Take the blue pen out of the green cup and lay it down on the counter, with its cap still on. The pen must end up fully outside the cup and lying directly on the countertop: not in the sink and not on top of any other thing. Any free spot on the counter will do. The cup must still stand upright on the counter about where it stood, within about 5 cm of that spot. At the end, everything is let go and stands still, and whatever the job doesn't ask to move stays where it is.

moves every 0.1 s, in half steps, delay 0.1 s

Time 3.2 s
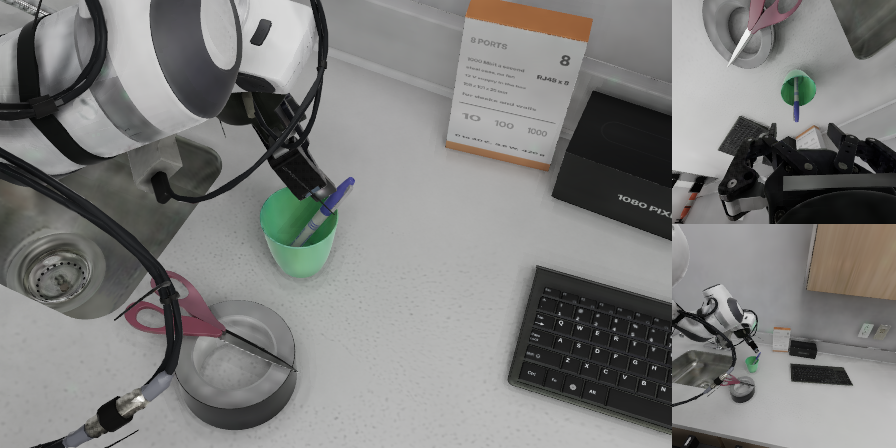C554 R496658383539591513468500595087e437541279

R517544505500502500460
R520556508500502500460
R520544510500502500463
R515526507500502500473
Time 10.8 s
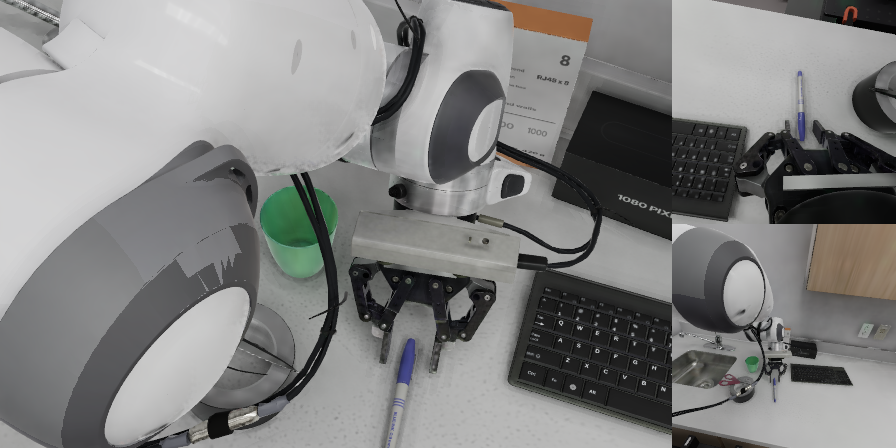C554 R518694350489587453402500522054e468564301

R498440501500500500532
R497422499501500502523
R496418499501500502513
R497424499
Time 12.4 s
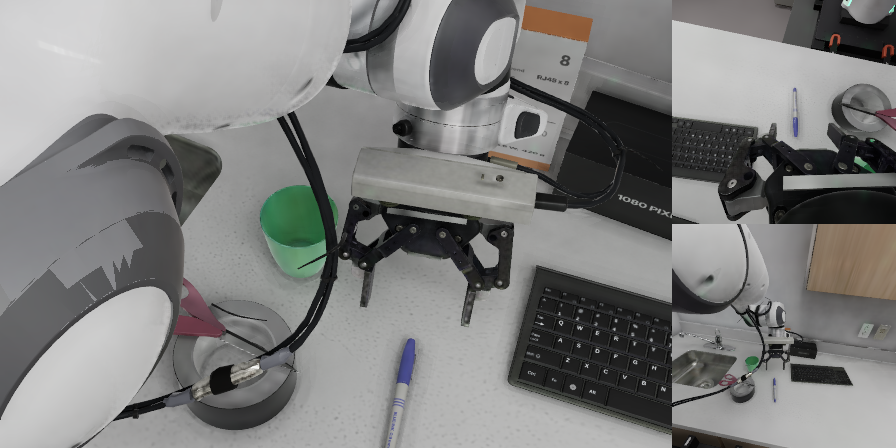C554 R518674350489588453402500522087e463558296

hold
hold
hold
hold
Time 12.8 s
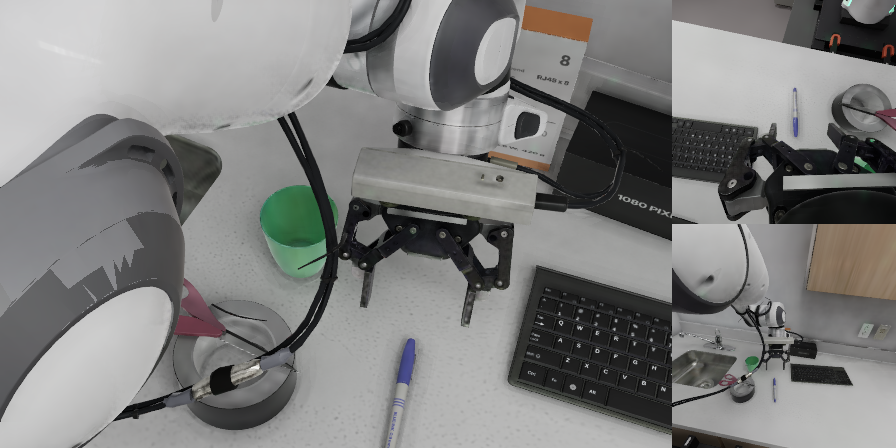C554 R518674350489588453402500522087e463558296

hold
hold
hold
hold
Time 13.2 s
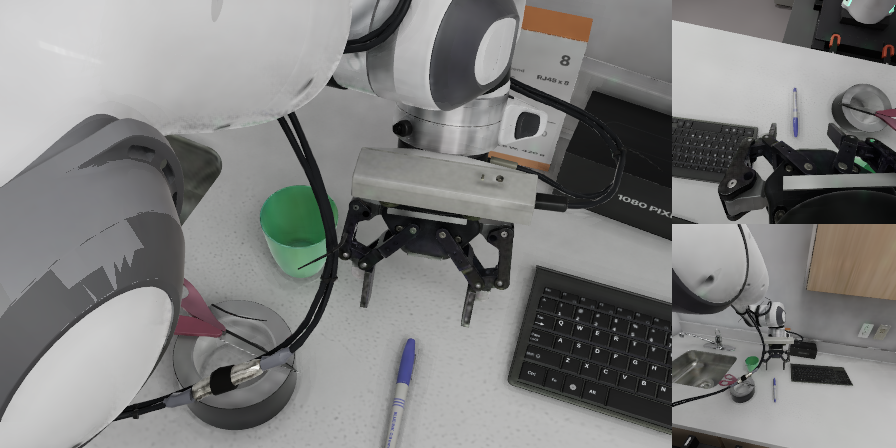C554 R518674350489588453402500522087e463558296

done
